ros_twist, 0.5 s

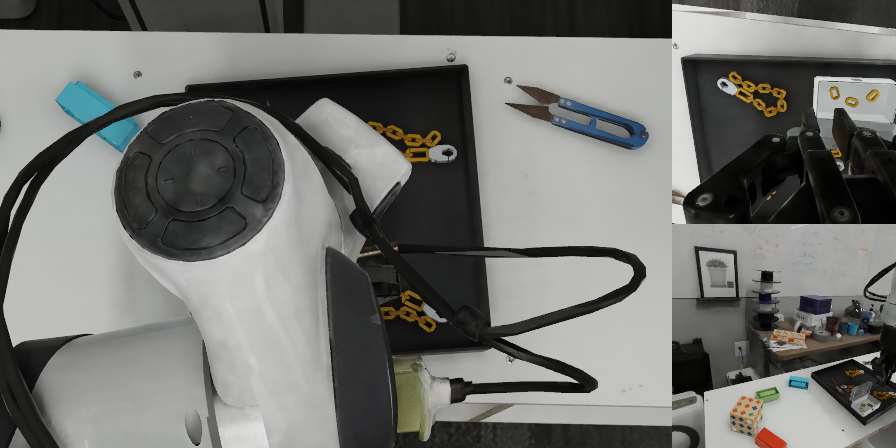R 564 38 92, 0 -9 -100, -8 99 -9, 19. Camera 448 5 858, 22 2 -98, 1 -100 -2

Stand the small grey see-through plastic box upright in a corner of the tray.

twist: {linear: {x: -0.142, y: -0.002, z: 0.039}, angular: {x: 0.09, y: 0.00, z: 0.01}}
gripper: {position: 0.019}
